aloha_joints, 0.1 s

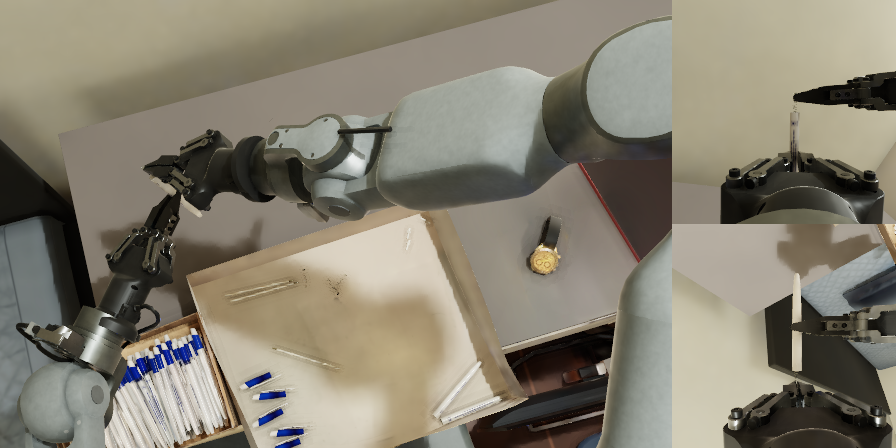R joints 50 66 -115 102 -65 -12 -4, 542 87 280, 45 69 -57, -80 59 8, 4. L joints 68 -70 -22 -95 -40 13 28, 519 73 222, 76 -65 -5, -54 -67 50, 9. Camera 152 -24 1248, 25 -8 -96, -32 -95 0
[1.178, -1.219, -0.377, -1.664, -0.696, 0.218, 0.491, 0.10, 0.872, 1.148, -2.011, 1.786, -1.135, -0.212, -0.074, 0.04]

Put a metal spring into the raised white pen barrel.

[1.178, -1.219, -0.377, -1.664, -0.696, 0.218, 0.491, 0.00, 0.863, 1.144, -2.020, 1.792, -1.143, -0.223, -0.080, 0.00]
